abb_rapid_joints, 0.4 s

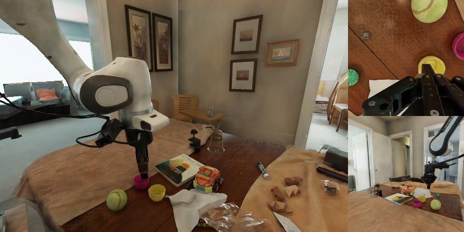R joints -13 -5 8 -152 0 150 26, 432 -37 121, 5 -1 -100, 50 87 2, 0. Camera 197 -440 443, 64 72 -27, 74 -67 0
MoveAbsJ [-12.9,-4.6,7.9,-151.9,-0.4,150.1,25.8], vmax, fine, tool0;
g_MoveTo 0.0;

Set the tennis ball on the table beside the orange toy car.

MoveAbsJ [-12.6,-4.4,7.7,-151.9,-0.3,150.1,26.1], vmax, fine, tool0;
g_MoveTo 40.0;
